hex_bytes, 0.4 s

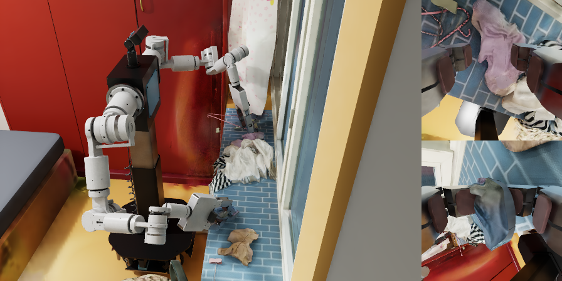R 79 1224 1197, 60 60 53, -46 80 -39, 3. L 220 1195 1879, 27 96 -4, 30 -12 -95, 81. Camera 1276, 0 56 83, 100 0 0

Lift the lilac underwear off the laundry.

8057EF7E07C980D7EFB318158038D77CC7E88C6371
